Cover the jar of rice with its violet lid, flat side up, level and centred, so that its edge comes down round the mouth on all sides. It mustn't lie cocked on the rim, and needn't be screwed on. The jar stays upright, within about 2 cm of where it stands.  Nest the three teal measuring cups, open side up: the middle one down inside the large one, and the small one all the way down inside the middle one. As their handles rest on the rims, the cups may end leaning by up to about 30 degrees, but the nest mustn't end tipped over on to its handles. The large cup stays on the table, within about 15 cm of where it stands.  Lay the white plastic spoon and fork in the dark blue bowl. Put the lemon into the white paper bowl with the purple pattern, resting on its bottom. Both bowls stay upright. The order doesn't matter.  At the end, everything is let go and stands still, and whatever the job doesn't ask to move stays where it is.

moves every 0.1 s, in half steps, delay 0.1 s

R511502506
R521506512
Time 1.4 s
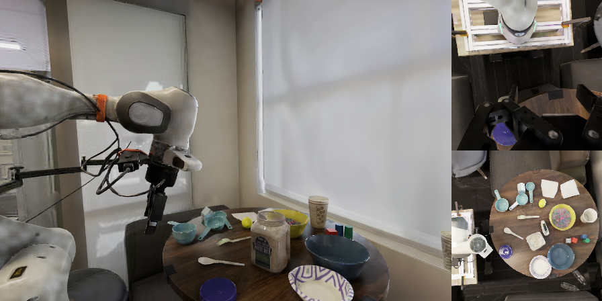C504 R450561383471596500465489593088e363502335

R553516535500506496460
R583524553501512492460
R611536574499528487460
R629544590496540481460
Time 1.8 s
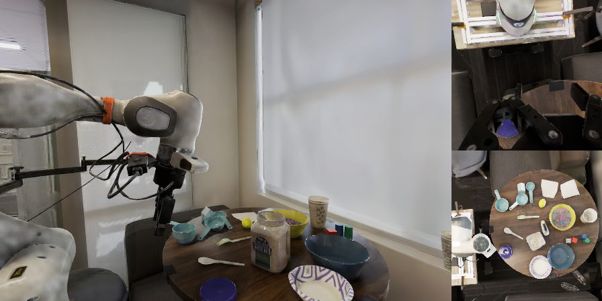C504 R457564386475597502468490594071e366500337

R639552596494552476469
R642556594493558474478
R639564591490556475487
R636568588491554477500
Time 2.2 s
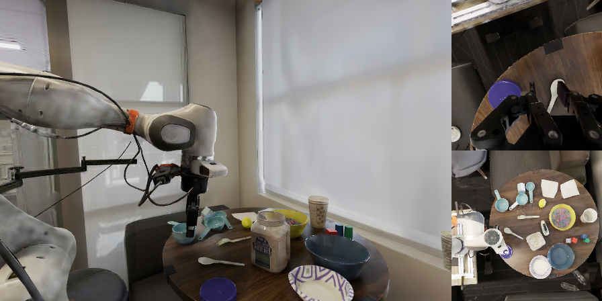C504 R475572398488599503486495599039e375494343

R619574575493542485500
R606578564493530489500
R579566541493518495500
R555550523494512498500
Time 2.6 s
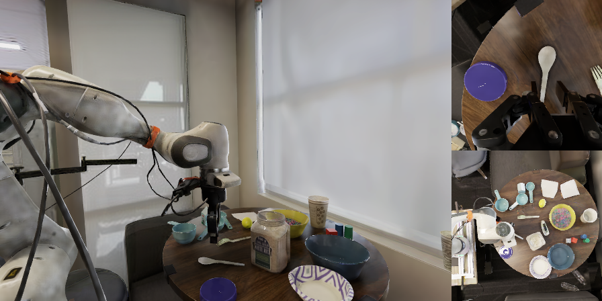C504 R493584411499600502509498600035e390490353

R535526509496506499500
R523506502
R514494497
R510490495
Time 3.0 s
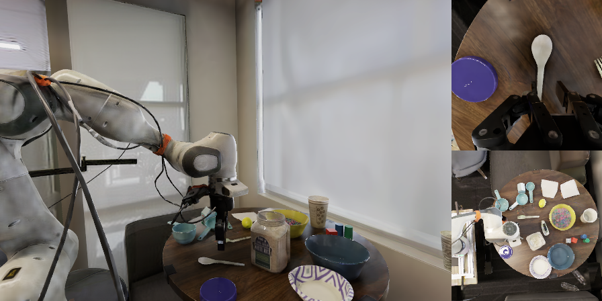C504 R497590414498600501511499599035e398489357

R508492495
R508494495
R506494496
R503496497
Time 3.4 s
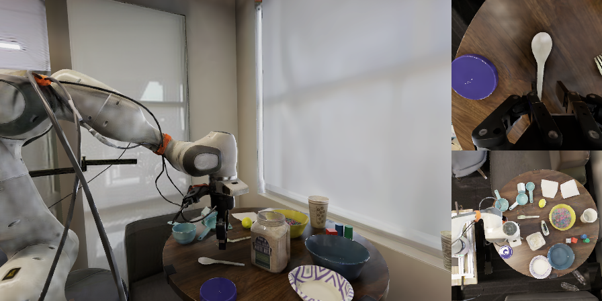C504 R498589413499600501512499599035e398489357

hold
hold
hold
hold
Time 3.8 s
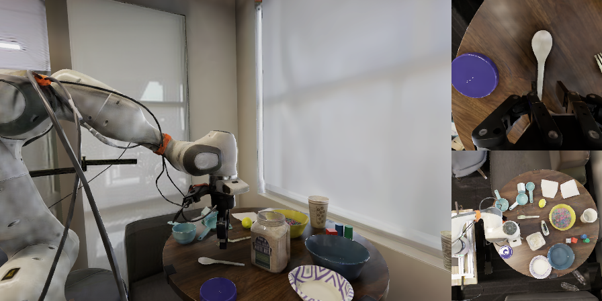C504 R498589413500600500512500599035e398489357

R496510499
R496520499
R496546499
R494570498
R496584499
R496588499
R498570499
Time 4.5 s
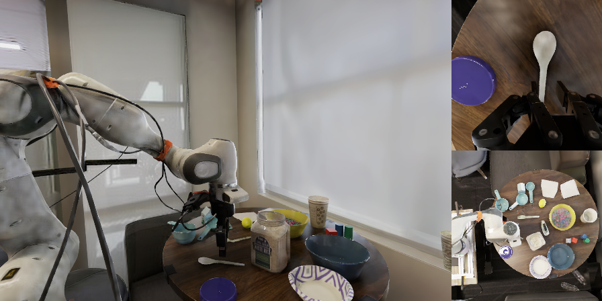C504 R498597413500600500512500599035e400489358

R498552499
R500532500500500500465
R500518500501500498464
R500510500501500498468
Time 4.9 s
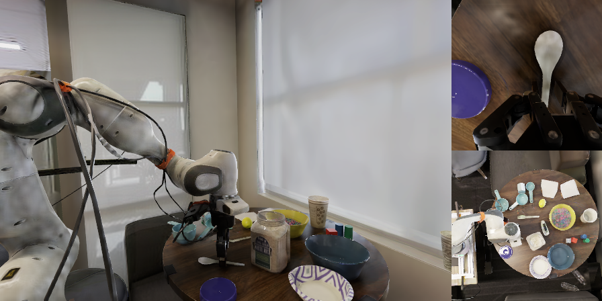C504 R498604413499600500512500599027e403489359

R499508497501502498477
R499510497501502498486
R499510497501500498488
R500492496501500498489
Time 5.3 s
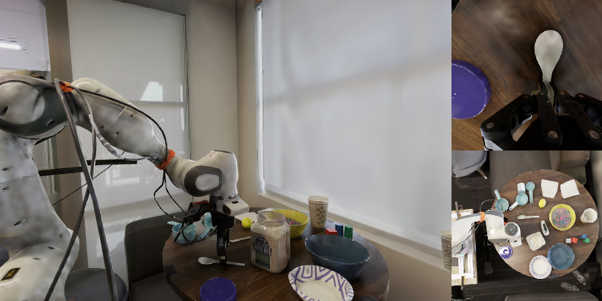C504 R498604413499600500512500599011e403489359

R501474492501500498489
R513436473
R524398454
R547366428
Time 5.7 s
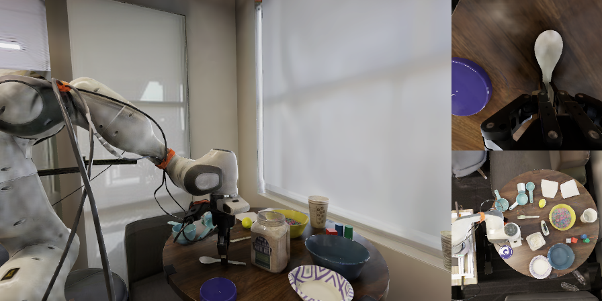C504 R499601412500600500513500599010e402489359

R566350412
R589354406501490503490
R606364408499486502490
R625382424499472497490
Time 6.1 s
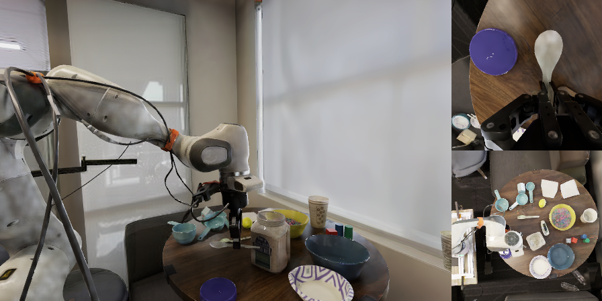C504 R510582400503600500514500599010e400489357

R643398439498460493490
R658418462499444487490
R669430477500434483490
R678448499502426477490
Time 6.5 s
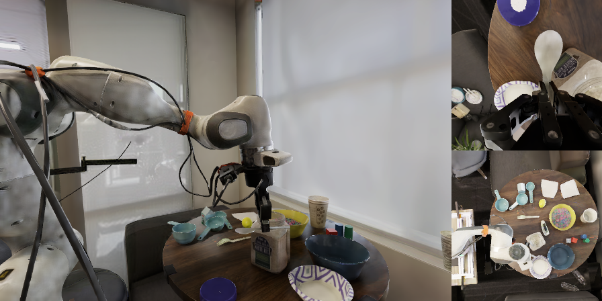C504 R530566390512599501497499600010e407489357

R687458515506422472490
R686482541511420472490
R682500561515418472490
R670530582519420473490
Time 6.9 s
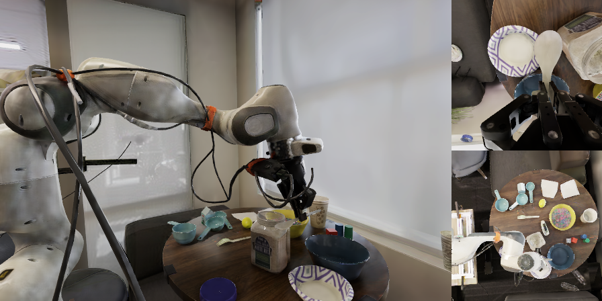C504 R554560391525596510462501592011e421491359

R659554595520422476490
R634588598519432479490
R614612599518440481490
R584622583514456486490
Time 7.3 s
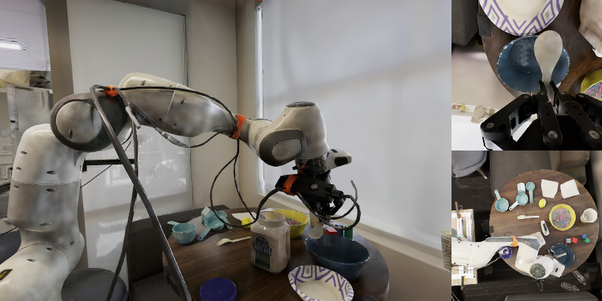C504 R574569403530591528433500574011e437497362

R562622567510468491490
R539600543508480495490
R525576529506486496490
R517546517506490496490
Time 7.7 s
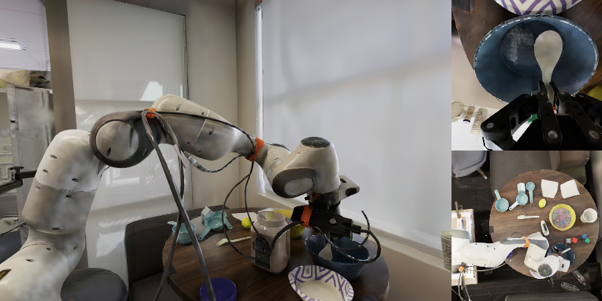C504 R582588411529589535423500564011e449504365

R512526513506492496490
R508508512505492498490
R505502510503494497490
R505498510503494497490
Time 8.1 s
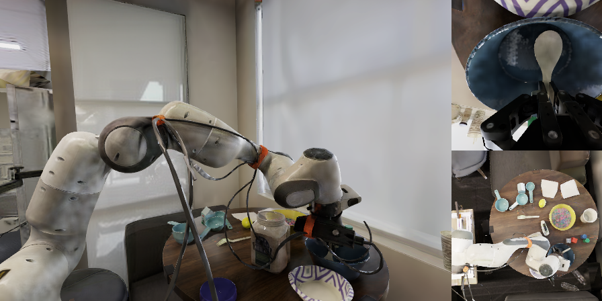C504 R583593412529589536423500563011e452506365

R505498510503494497490
R503498510503494497490
R503498510503494497490
R503498508503494499490
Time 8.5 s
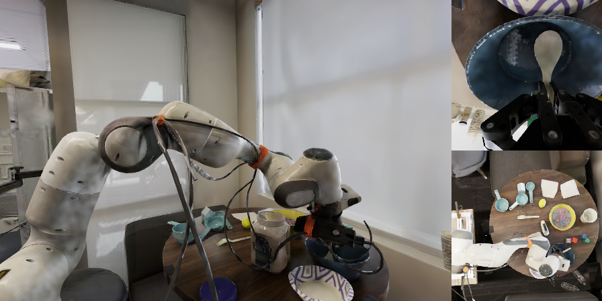C504 R583593412529589536422500563011e452506365

R502500505
R502500505
hold
hold
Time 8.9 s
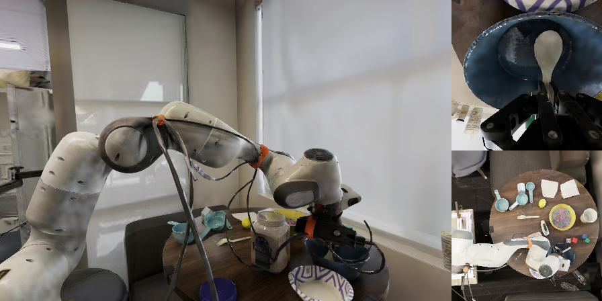C504 R583593413529588538421500561011e452506366

hold
hold
hold
hold
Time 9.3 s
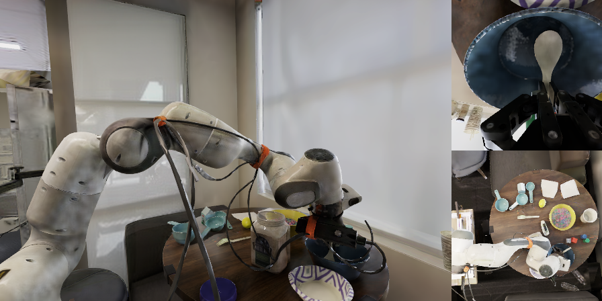C504 R584593413529588538421500561011e453506366

R496500499499500502516
R497500497499500502516
R497500497500500500516
R498500495500502500508
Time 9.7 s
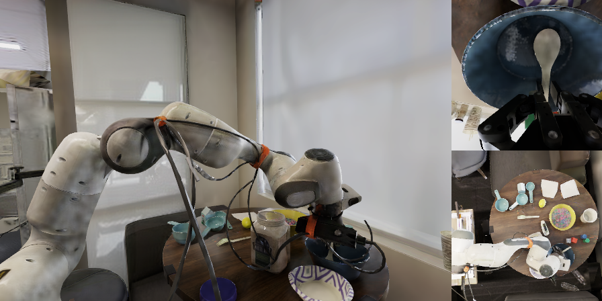C504 R584593414529588538421500561023e453506366

R494486493
R488474491
R469438497497500501519
R449404504496498505519
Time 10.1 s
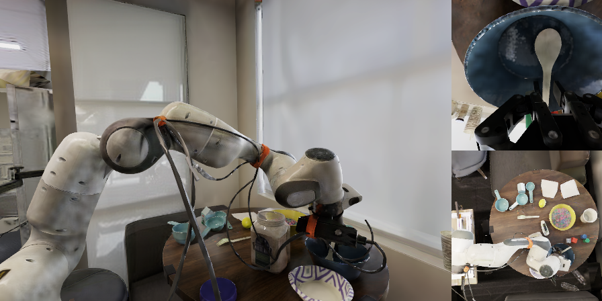C504 R584592413529588538421500561029e452506366

R418382529490498509516
R394374548483498511507
R370396571478498513500
R357420583475500514500
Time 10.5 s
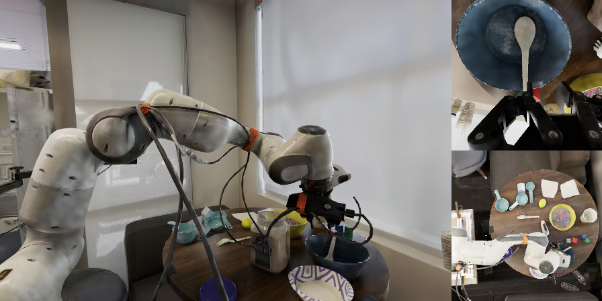C504 R575577419524590537418498557046e445501366

R348452585473500513500
R343476581473500513500
R339496576474500512500
R334506570474500512500
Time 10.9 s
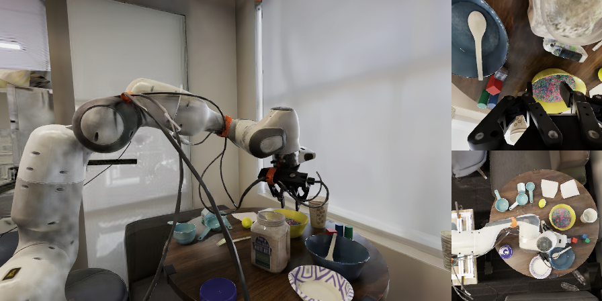C504 R554567436515595528416498554046e435496369

R331514562478502507500
R329518557483504504500
R326526547487504499500
R324530540491506496500
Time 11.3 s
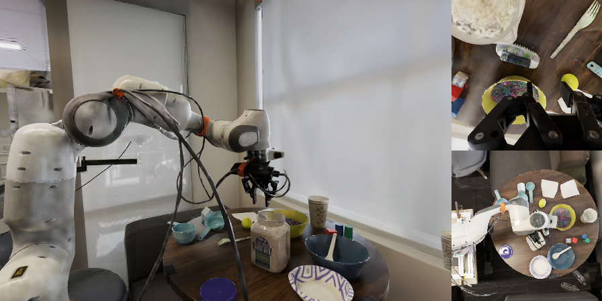C504 R531569450508598521415496552046e426493370

R324538529492506493500
R326544524495506492500
R329554512495506490500
R332562503498506489500
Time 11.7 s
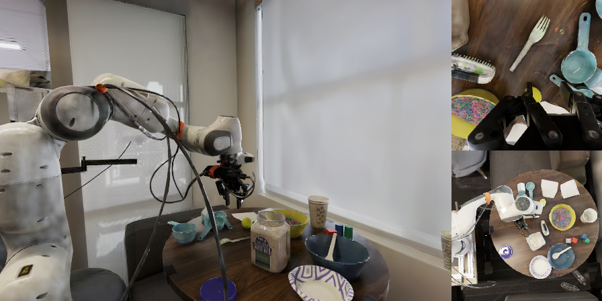C504 R505574460505598518415495552046e415490367

R356570490500508489500
R376576478500508489500
R416564474502508490500
R448550474504508491500
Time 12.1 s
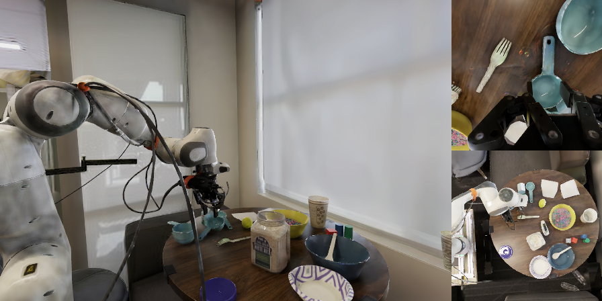C504 R484585462506599516414497552046e405489363

R474528479504506491500
R489510485503506493500
R493500489503506493500
R494496493505506493500
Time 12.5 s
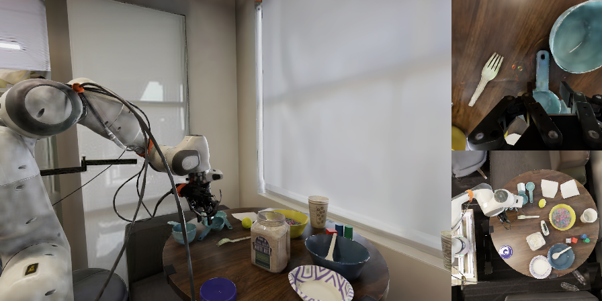C504 R480590460507599515415498552046e402489362

R494496493505506493500
R494498493503506493500
R493498491502504494500
R495498492
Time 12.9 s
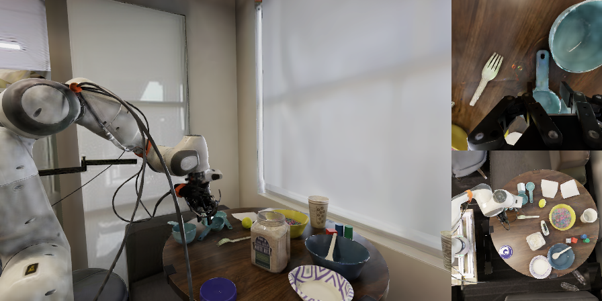C504 R479590460509598517416498553046e401489361

R500498494
R503500497
R504500500
R506502502
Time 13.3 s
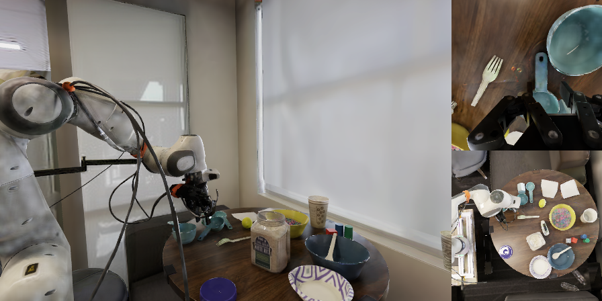C504 R478589459511598517416500554046e399489360

R506502502
R503502503
R503502503
R503502503
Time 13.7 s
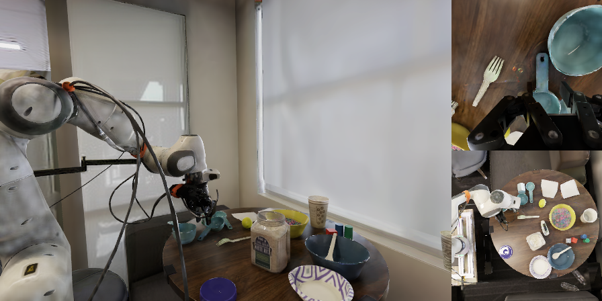C504 R479589458511598517416500555046e399489360

R503502503
R503502503
R503502503
R503502503
R503500503
R503500503
R503498503
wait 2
